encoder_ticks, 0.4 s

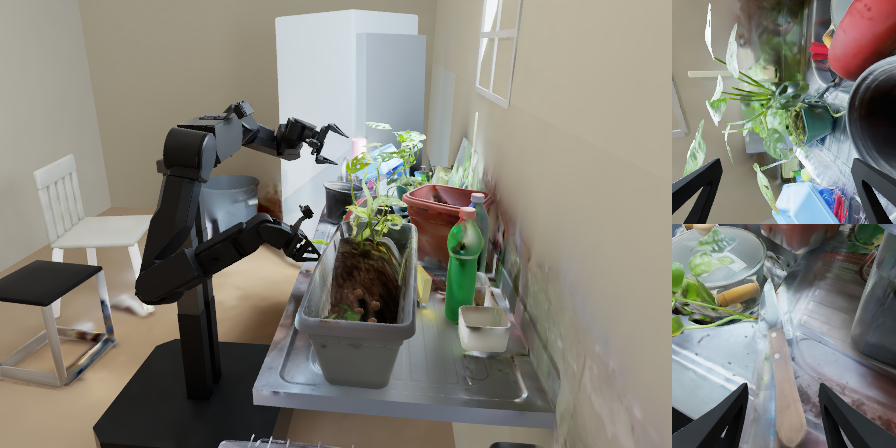R joints 9 25 -8 -128 -36 12 64, 349 -233 59, 75 34 -57, 42 -91 2, 55. L joints 43 -61 -29 141 26 -32 -81, 368 243 252, 92 -2 -38, -38 -2 -92, 100. Camera 545 -1481 608, -10 93 -34, 99 11 0
2148,2335,1957,590,1643,2187,2774,55,2541,1357,1723,3656,2345,1682,1132,100

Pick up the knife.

2135,2436,1961,655,1516,2267,2808,55,2541,1357,1723,3656,2345,1682,1132,99
